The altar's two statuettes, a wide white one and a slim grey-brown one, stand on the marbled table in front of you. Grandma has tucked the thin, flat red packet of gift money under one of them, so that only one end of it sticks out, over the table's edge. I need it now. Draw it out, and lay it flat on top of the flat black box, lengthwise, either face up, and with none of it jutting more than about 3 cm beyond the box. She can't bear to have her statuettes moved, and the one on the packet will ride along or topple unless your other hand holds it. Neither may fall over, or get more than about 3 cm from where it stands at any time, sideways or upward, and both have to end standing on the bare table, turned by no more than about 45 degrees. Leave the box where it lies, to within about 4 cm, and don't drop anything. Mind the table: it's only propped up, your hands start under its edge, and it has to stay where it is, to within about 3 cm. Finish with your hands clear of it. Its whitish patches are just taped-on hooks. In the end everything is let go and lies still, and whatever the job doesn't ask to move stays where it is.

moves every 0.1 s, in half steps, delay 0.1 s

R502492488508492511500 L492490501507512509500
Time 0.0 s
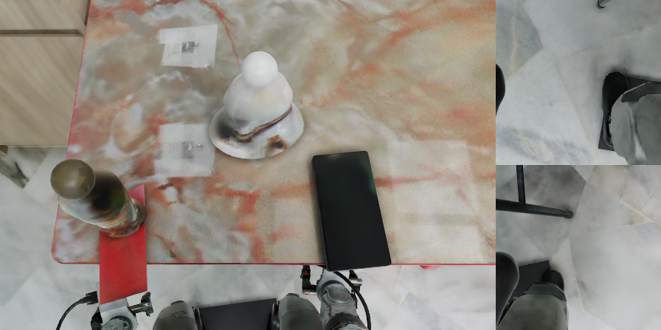C570 R540728275507587548600498491078e535645235 L432733259481587545596507527077e450647224

R503482476519484523500 L486480500514522518500
R506468475524480528500 L483468508521530525500
R507460477527478526500 L482462516522532527500
R508452471523480526500 L486458514522532527500
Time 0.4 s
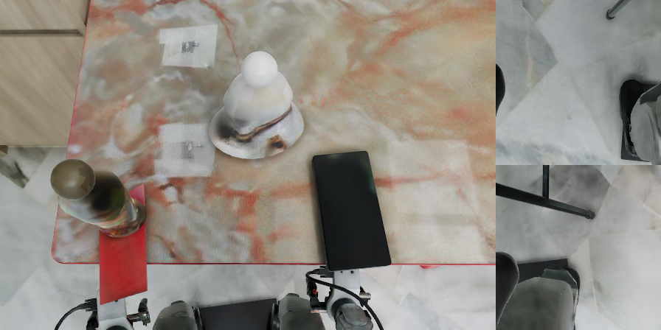C570 R541725267488582556599512503078e538645225 L430729257478581555598517514077e450647218

R511452463517482523500 L491456509522532527500
R511442465515480524500 L495452507522532527500
R514436462513478524500 L497450508522532527500
R509424465513476524500 L499448506522530527500
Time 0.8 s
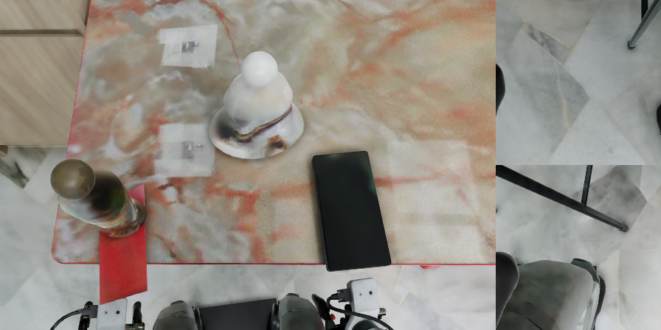C570 R542716259469575559595526518078e543642214 L428722257478570568595532498077e449647210

R501416468513476524500 L499446504522530527500
R490410474513474522500 L502444502522530527500
R481406477511472522500 L504442501523530526500
R470404482511472520500 L508442501523530526500
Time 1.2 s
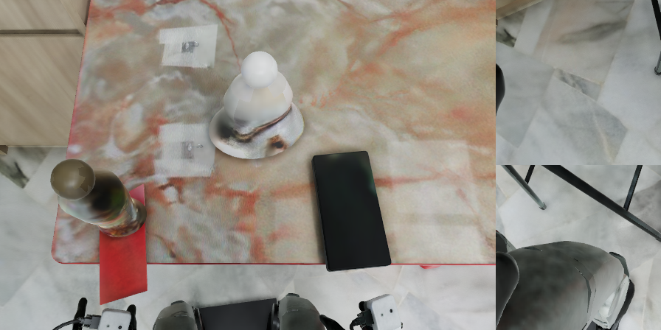C570 R541702251450566555586536535078e547636203 L428713257481557580587548486077e447645204

R464404485511474520500 L508442499523530526500
R453406491512474518500 L508442497523530526500
R448406495510474518500 L508442497523530526500
R443408500510474516500 L508442497521530525500
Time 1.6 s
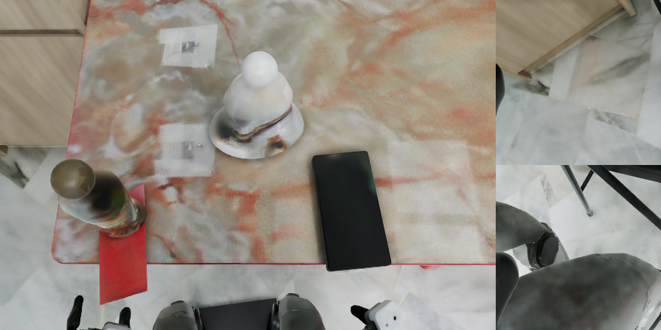C570 R533687248434557549575543551078e549629196 L429703257489543589574563478077e443642200

R441410504510474516500 L509444495521530525500
R438416509512476516500 L509444495521530525500
R437420515512478516500 L509446495521530523500
R438426521512480516500 L507448495521530523500
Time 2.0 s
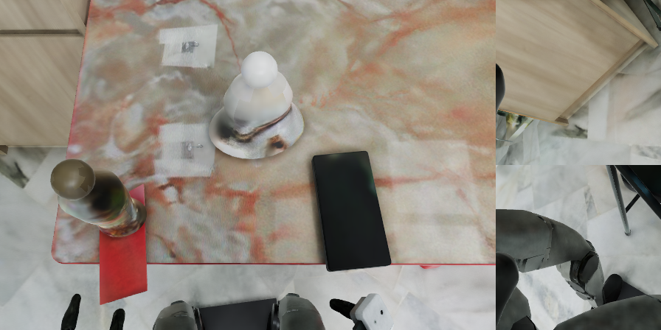C570 R522673250422548541562544565078e551626194 L431694256501531595559577474077e439639197

R440430524512480514500 L507450495521530523500
R443436530512482512500 L507452493521530523500
R443440530513484510500 L507454493521530521500
R447444533513486510500 L507456493521530521500
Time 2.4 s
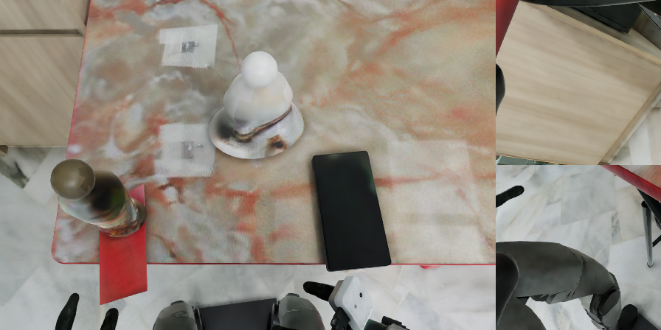C570 R512662255415540534550542576078e553627197 L432685256516519597542587476077e434636197

R451448533515488510500 L507458493521530521500
R455452530513488508500 L507460493521530523500
R458456526513490508500 L507462495521530523500
R460460523511490506500 L509466495523532524500
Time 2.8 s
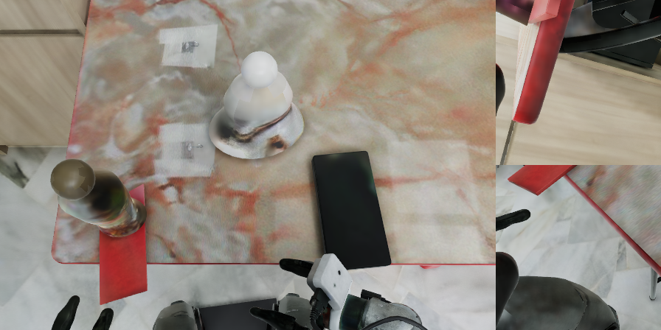C570 R504654262411533531542537583078e554632204 L434678256533510594526595481077e430633199

R463462521511492506500 L509468495523532524500
R465466517509492505500 L507474491521532523500
R468468514509494505500 L506476489519530523500
R472470512507494505500 L508480489519530523500
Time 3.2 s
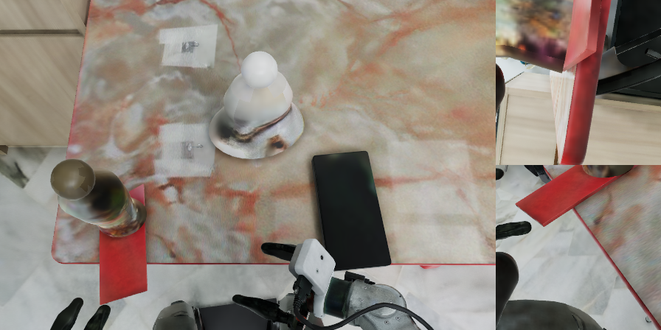C570 R498649266409529529538532587078e554636210 L437673255551502586510599491077e427632202

R474472510507494505500 L507480491521532521500
R483480506505496505500 L501488492514520514500
R492488499e507498507 L495496493505508509500
R496490497e510494501 L493500495
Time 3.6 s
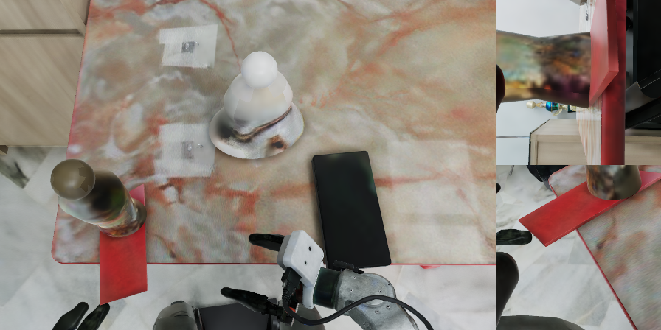C570 R495647267408527528536529589078e554637214 L439671254562500578501600499077e425631205

R498490498 L492498499
R498492500 L492498499
R500492500 L492498499
R500494500 L492498499
